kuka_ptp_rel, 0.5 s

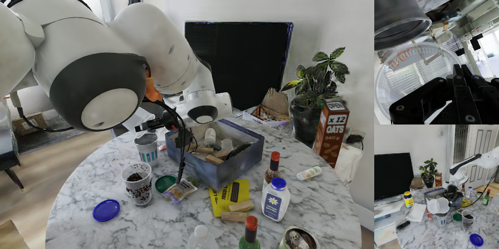R joints -30 61 36 -80 28 92 -105, 570 179 201, -47 83 -30, -84 -33 43, 5. Camera 157 -415 579, 67 58 -47, 63 -78 -7

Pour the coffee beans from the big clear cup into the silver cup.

PTP_REL {A1 1.97, A2 -9.38, A3 -0.16, A4 -8.58, A5 -2.77, A6 8.99, A7 4.60}
GRIP(0.3)
